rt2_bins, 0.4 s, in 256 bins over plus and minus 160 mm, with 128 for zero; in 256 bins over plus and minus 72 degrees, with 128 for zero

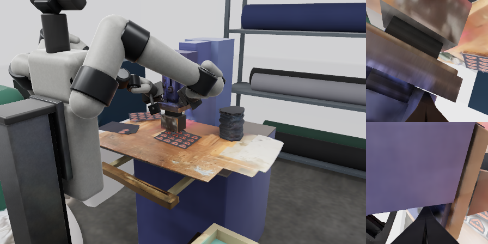R 551 5 173, 21 84 -50, 19 -54 -82, 0. L 536 90 176, 80 2 -60, -34 85 -42, 0. Camera -492 -701 534, 79 52 -34, 55 -83 0

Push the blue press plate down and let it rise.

0 127 128 120 128 128 128 255 129 128 119 128 128 128 254
